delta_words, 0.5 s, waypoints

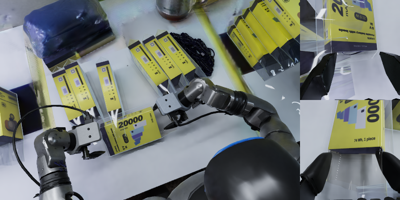R 32 686 165, -63 69 -36, -47 3 88, 66. L -154 675 92, 56 82 14, 28 -3 -96, 65. Camera 762, 0 95 31, 100 0 0

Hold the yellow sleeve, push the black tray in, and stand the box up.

R right 15 up 21 near 45 tipnear 3 ccw 1 tipleft 8 close 1 L right 24 up 14 near 40 tipaway 3 cw 1 tipright 8 open 1
